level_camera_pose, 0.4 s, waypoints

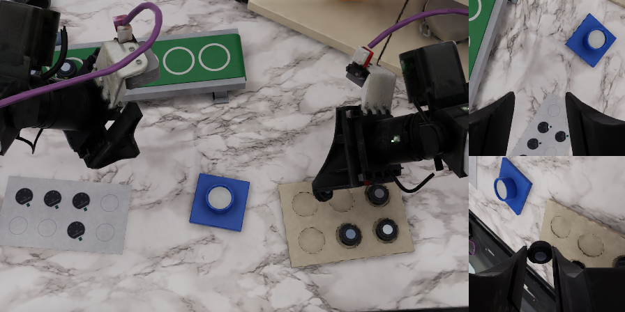R 136 767 256, -67 73 13, 73 62 30, 29. L -134 725 308, 64 72 25, 46 -11 -88, 55. Camera 853, 1 94 35, 100 -1 0
R534692314433573513573562530029 L466681327564572525546489412055

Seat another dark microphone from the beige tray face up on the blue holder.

R528685314416553513554581521018 L479678321583549527536490407056
